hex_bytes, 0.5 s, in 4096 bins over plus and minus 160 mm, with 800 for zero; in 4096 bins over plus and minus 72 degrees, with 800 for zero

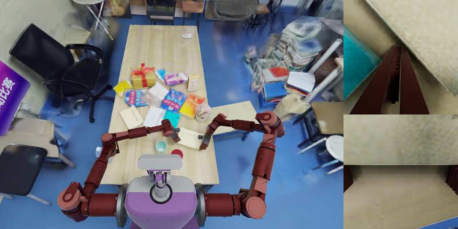R 259 1317 584, -9 100 3, 38 0 93, 92. L 53 1314 645, 26 95 15, 45 1 -89, 0. Camera 1334, 1 84 54, 100 -2 0

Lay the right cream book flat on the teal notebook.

80180A7C580080080000080E7FF7C8800800800FFF
